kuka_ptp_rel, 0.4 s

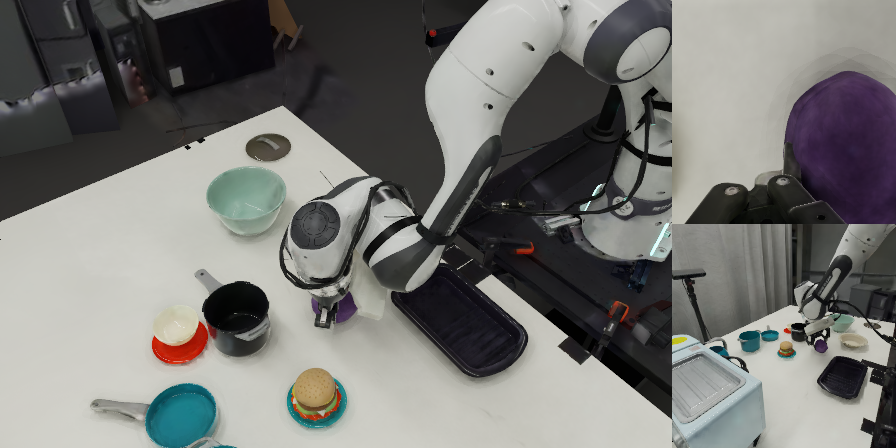R joints -11 41 -8 -106 -17 135 46, 536 -237 30, -26 -22 -94, 71 61 -34, 58. Camera 949 299 910, -44 -56 -70, -78 62 0

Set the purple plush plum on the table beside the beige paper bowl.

PTP_REL {A1 0.11, A2 0.06, A3 -0.16, A4 0.04, A5 0.12, A6 0.04, A7 -0.11}
GRIP(17.5)
